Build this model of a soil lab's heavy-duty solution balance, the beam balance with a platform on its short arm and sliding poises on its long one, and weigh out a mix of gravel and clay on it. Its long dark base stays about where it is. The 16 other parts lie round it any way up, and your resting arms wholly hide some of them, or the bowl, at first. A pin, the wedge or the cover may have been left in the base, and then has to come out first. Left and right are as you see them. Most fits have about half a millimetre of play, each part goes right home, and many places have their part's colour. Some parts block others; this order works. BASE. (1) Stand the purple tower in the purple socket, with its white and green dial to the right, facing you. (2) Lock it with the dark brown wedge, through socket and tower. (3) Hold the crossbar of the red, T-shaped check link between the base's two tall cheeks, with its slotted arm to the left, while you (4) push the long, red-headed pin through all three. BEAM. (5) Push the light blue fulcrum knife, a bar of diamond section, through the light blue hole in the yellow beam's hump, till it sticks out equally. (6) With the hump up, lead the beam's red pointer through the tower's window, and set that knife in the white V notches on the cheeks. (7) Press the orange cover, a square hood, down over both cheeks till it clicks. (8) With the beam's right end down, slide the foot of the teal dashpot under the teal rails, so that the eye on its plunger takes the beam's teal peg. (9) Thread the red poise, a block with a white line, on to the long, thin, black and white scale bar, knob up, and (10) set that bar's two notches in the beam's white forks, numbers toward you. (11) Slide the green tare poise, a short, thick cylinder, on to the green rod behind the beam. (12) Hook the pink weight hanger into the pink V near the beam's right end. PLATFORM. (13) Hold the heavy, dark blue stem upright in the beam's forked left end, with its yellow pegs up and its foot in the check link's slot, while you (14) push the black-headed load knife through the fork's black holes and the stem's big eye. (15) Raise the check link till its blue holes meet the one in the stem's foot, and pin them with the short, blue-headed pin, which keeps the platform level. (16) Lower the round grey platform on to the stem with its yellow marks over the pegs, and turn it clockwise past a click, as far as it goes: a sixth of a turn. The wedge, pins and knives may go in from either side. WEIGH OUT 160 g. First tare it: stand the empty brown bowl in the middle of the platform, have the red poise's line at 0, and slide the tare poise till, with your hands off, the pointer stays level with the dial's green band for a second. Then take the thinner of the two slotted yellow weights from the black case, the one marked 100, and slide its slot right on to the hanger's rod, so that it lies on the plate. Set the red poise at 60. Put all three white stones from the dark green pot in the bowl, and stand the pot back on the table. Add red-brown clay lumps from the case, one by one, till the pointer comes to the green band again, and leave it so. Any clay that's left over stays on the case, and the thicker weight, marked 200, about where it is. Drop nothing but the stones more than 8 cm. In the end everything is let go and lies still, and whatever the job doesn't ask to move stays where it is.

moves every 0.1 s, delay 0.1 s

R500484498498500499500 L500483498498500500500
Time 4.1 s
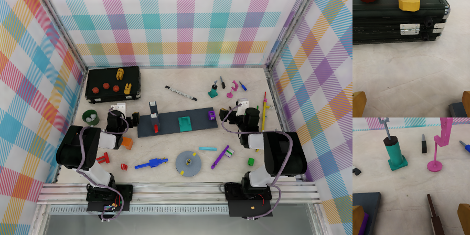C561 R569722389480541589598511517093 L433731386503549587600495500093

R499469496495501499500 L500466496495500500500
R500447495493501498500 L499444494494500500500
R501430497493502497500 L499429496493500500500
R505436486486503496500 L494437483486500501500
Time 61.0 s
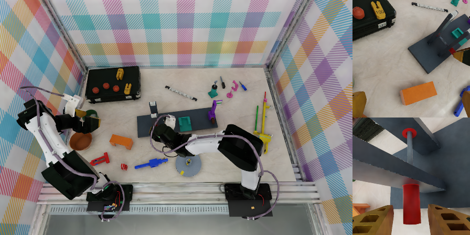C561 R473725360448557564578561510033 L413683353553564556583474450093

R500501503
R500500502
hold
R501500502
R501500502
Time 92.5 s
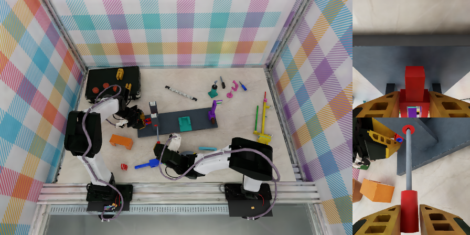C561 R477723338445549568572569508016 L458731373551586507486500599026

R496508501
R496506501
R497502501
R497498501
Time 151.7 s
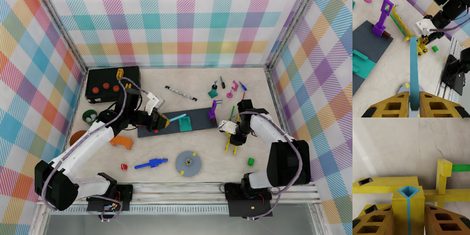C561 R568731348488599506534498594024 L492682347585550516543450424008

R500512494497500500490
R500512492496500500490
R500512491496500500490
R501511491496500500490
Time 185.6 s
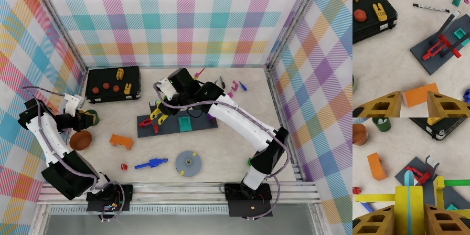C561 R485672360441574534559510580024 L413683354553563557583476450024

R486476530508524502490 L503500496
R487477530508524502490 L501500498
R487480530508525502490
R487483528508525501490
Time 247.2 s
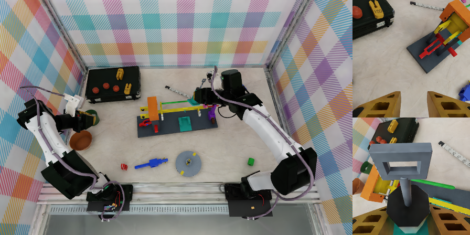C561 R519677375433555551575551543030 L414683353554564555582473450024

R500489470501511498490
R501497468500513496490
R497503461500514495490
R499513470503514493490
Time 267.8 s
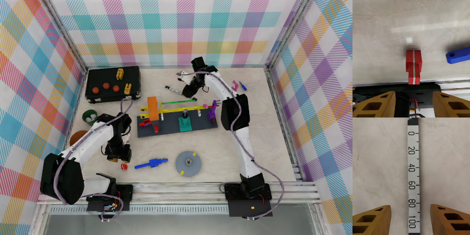C561 R512731421456587524547500588038 L438723318497597475600500491035

R502499501
R502499500
R502501499
R502501499
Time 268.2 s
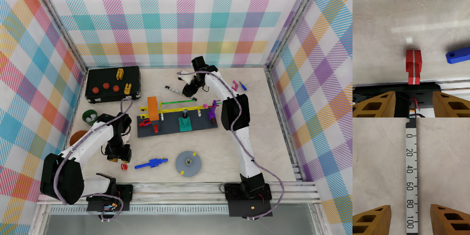C561 R512731422456586524547499588038 L438723318497597475600500491035

R501501499
R501501499
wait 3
R501501499
hold
R499508501
R497514503
R497514503
R495518505
R493517507
R491514508501501500500
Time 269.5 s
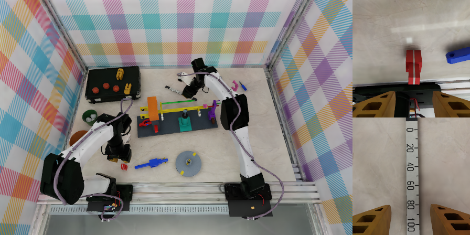C561 R512735422456587523547501588038 L438723318497597475600500491035

R492511508
R493509508
R493509507
R492509506
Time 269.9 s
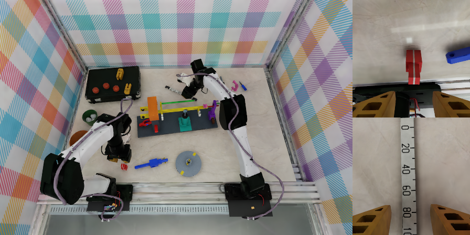C561 R511738423456587523548502588038 L438723318497597475600500491035

R491511505
R492509505
R492507504
R492504503
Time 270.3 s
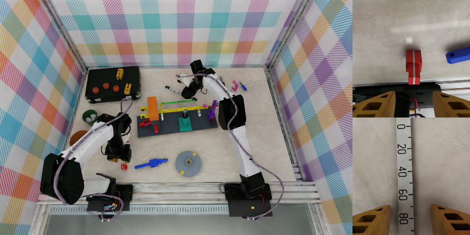C561 R511740424456587523549502587038 L438723318497597475600500491035

R493502503
R493502502
R493503502
R493504501
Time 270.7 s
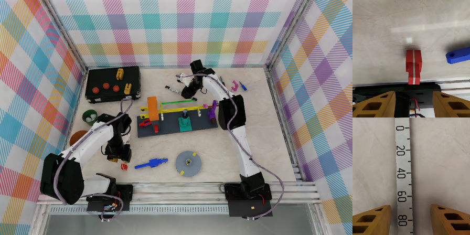C561 R510740425456587524549501587038 L438723318497597475600500491035

R495503501
R498502501
hold
R502498501
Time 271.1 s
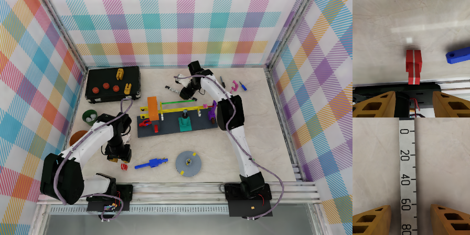C561 R508741425457587524548500588038 L438723318497597475600500491035

R502498501
R502499500
R501499500
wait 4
R501499500500500500462
R501499500500500500462
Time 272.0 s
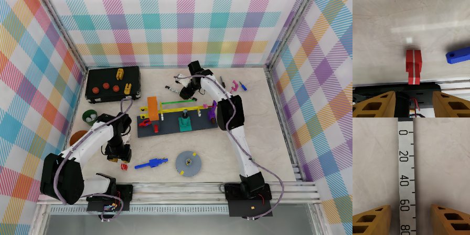C561 R508741425457587524548500588026 L438723318497597475600500491035

R501499500500500500485
R500499499500500500485
R500499499500500500485
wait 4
L500504499
L500507498
L500511497500501500500
L501513500
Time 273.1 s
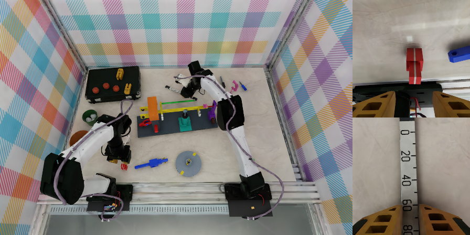C561 R508741425456587524548500588015 L438724317497596473600501490035

R501499498 L502514502503502499500
R501499498 L502515503503502499500
L502515504503502499500
L502513505503501499500
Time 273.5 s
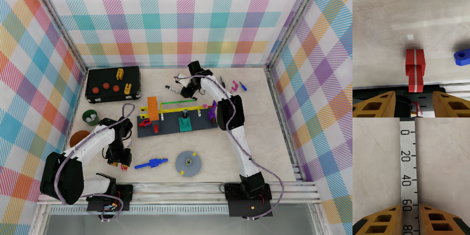C561 R508741425456587525548499588015 L437728315496596472599501489035

L502511505503501499500
L502510505504501498500
L502510504503501499500
L502511504503501499500
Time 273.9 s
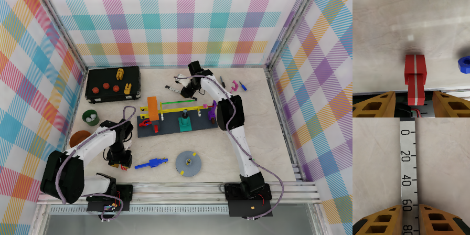C561 R508741425456587525548499588015 L437731314496596473599501488035

L502508505503501499500
L502505505503500499500
L502503506503500499500
L502502505
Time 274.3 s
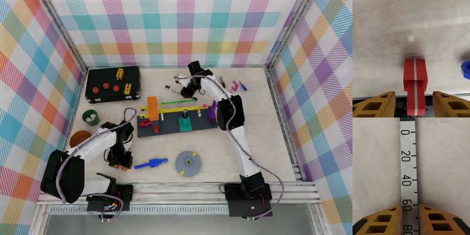C561 R508741425456587525548499588015 L438733314496596473599501488035

L502502504
L501502504
L501501503
L501501503
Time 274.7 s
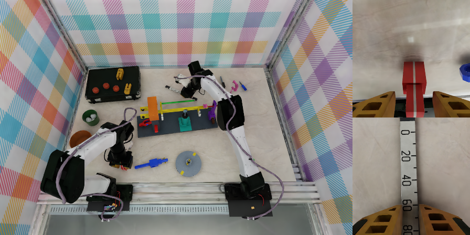C561 R508741425456587525548499588015 L438734315496597474599500488035

hold
hold
hold
hold
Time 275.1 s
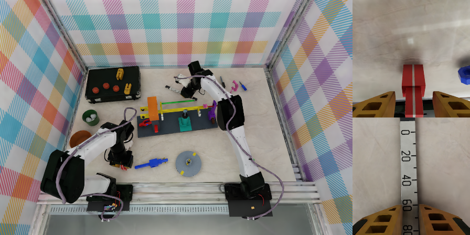C561 R508741425456587524548500588015 L438734315497597475599500488035

hold
L499500499500500500465
L499500499500500500465
L500500500500500500486
L500500500500500500487
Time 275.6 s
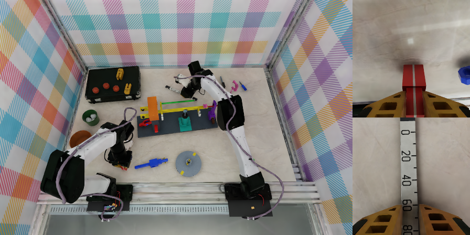C561 R508741425457587524548500588015 L438734315497597475599500488013

L500499500500500500487
L500499500
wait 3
R500499501501500500514
R500499501501500500511
R500501501500500500509
R499501502
R499501502
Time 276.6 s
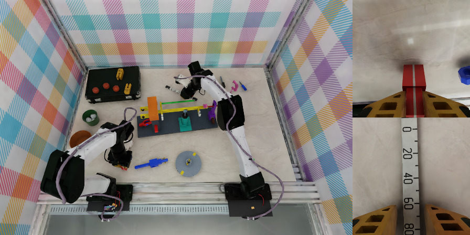C561 R509742424457587523548500588026 L438734315497597475599500488013

R499502503
R499502503
R499502503
R499502503
R499502503
R498502503
R499502503
R499502503
R499502503
R498502503
R499502503
R499502503
R499502503
R499502502
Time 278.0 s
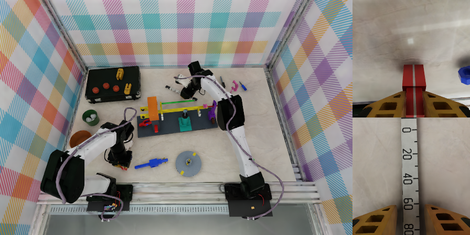C561 R509741424457587524548500588026 L438734315497597475599500488013

R500502501
R500503501
R500503501
R500503500
R500503500
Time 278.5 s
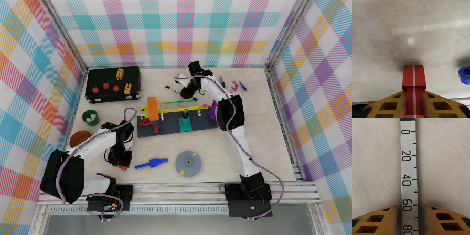C561 R508741425457587524548500588026 L438734315497597475599500488013

R500502500
R500503500500500500474
R500503500500500500474
R500503499500500500485
R500503499499500500485
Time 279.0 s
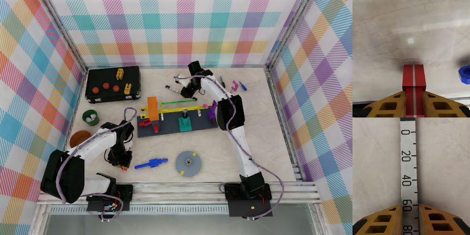C561 R508741425456586525548499588015 L438734315497597475599500488013

R501503498499500500485
R500503498
R500503498
R500503497
R501503498
R501503498
R500503498
R500503498
R500503498
R500503498
R500502498
R500502498
R500502498
R501502498
R501502498
R500502498
R500491499 L500497500
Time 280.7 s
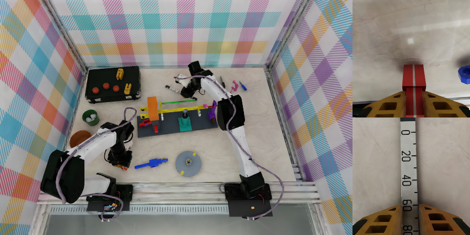C561 R508741425456586525548499588015 L438734315497597475599500488013

R501479499 L500493500
R501474499 L500489500
R499470499501499500490 L499486499
R499472497 L499481497498499500490
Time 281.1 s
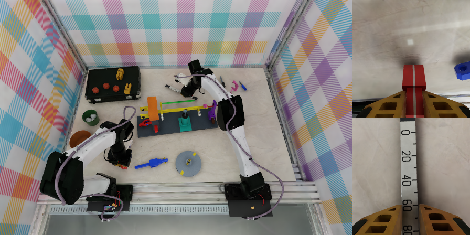C561 R508738425456586525548499588015 L438731316497597477599500488013

R499474494501498500490 L500477495
R499469495503497501490 L505477494497493500490
R499463495505496502490 L509479492496488499490
R498459494507496502490 L515483490495482499490
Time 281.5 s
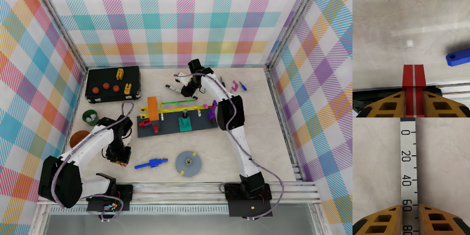C561 R509739424457587523548501588015 L439724317498597478599500490014

R497451494509495503490 L520485489494477497490
R493442499513494504490 L524486489494474497490
R491439501515493505490 L526486489494471496490
R489438500516492506490 L527485490494470496490
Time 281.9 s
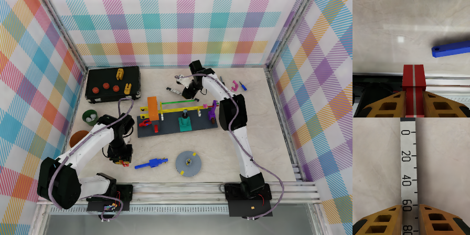C561 R510737420458588521547502588015 L444720316503597475600499508014

R488439496516491506490 L527485491494470496490
R486436494517489507490 L528485492494470496490
R484433493517488507490 L528485492494469495490
R484435495517489507490 L528485492494469495490
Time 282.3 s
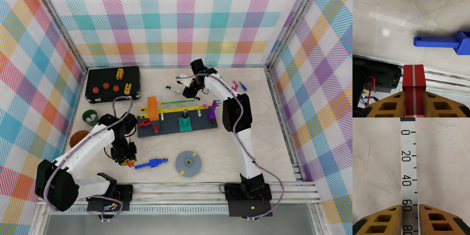C561 R511730417456586524543497590015 L451715314512596475594497534014

R485439497516490507490 L528484493494469495490
R487444496515491506490 L529484494494469495490
R488448496514492506490 L529484495494469495490
R488448495513492506490 L530485496494469495490
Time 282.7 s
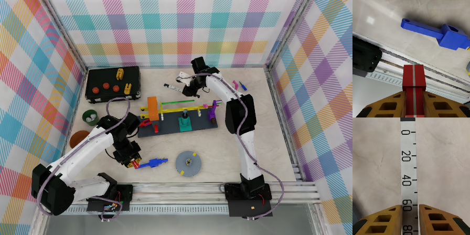C561 R509723415452584527537491592015 L457710312522595477582496558014

R487446495514491506490 L531485498495469494490
R487443494514491507490 L533484501496469493490
R487442492515491507490 L534484504497469493490
R487439490516490507490 L534486513498474493490
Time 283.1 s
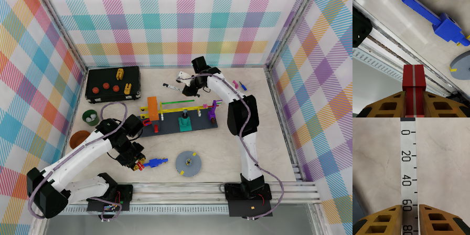C561 R509719413450582528534488593015 L463706309528594479563498577014

R486436489517489507490 L532489521498479493490
R485433486519487508490 L529493527499486494490
R485432484520486508490 L527497527499492495490
R485434481521485508490 L522499521500496495490
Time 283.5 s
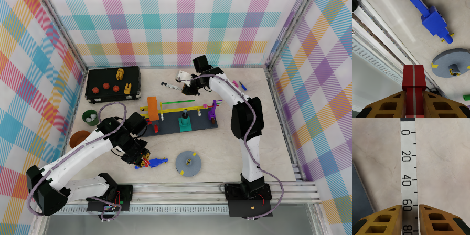C561 R508711409446578531528482594015 L469703312532593483549499587014

R485436481521485509490 L517499515501497494490
R485443481522485509490 L513499511501497494490
R485447481522485509490 L512499510501498494490
R484451482522485509490 L512499510501498494490
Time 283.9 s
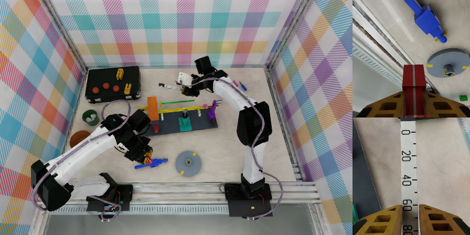C561 R506703403440573533518473594015 L471703315533593483548499588014

R484451483523485509490 L512499510501498494490
R484451483523485509490 L510500508501498495490
R484451482523485509490 L507500505501499497490
R484450482524484510490 L504501503
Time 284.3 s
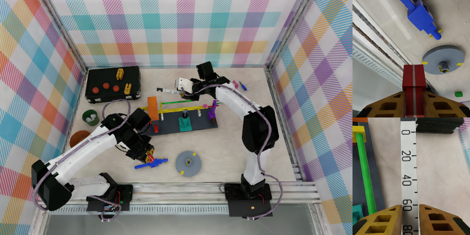C561 R504701397434567533510464593015 L473703316537592485546496588014

R485451481524484510490 L502501501
R485451481524484510490
R485451481524485510490
R485451479525484510490
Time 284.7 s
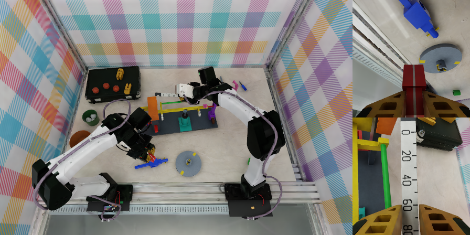C561 R503699391427560533501453588015 L474703317538591485546496589014

R485451477525483510490 L499501499
R485450474526482511490
R484450473527482511490
R484450469529480511490
